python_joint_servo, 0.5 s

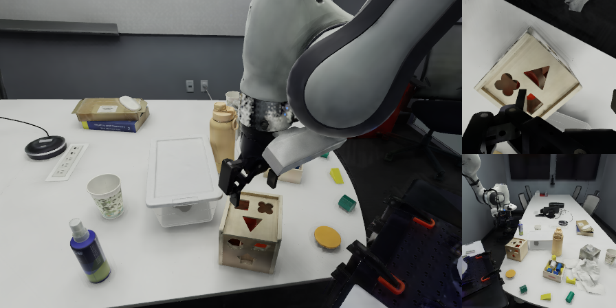R joints 46 7 -19 -149 4 156 33, 398 202 256, 1 0 -100, 16 99 1, 88. Camera 180 496 611, 57 -59 -58, -70 -72 4
arm.servo_j([0.806, 0.114, -0.326, -2.595, 0.063, 2.723, 0.569])
arm.gripper.move(0.088)

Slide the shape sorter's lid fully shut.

arm.servo_j([0.845, 0.116, -0.354, -2.582, 0.067, 2.694, 0.574])
